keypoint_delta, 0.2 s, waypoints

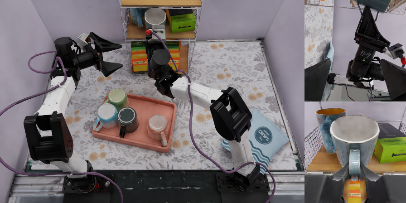R -4 657 687, 0 -21 98, 100 0 0, 13. L -144 668 589, 83 17 54, 11 -98 14, 90. Camera 975, -2 86 50, 100 3 0

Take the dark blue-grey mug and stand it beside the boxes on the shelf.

R504483521517537504492537503 L500500500500500500500500500
